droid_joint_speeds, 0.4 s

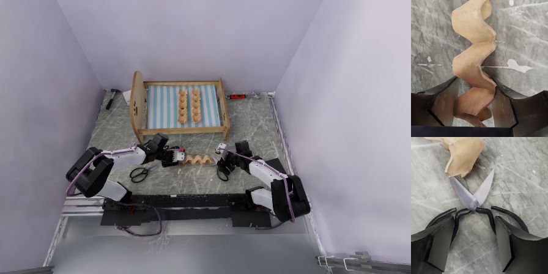R joints 17 67 21 -11 -31 -38, 201 -170 18, 29 63 -72, 91 -42 0, 57. L joints -36 83 33 -6 27 49, 218 81 23, 15 -67 -73, -98 -1 -18, 43. Camera -193 -20 974, 51 -5 -86, 0 -100 6

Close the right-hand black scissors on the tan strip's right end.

[0.01, 0.00, 0.01, -0.02, 0.00, -0.01, 0.59, 0.00, 0.00, 0.00, 0.00, 0.00, 0.00, 0.54]
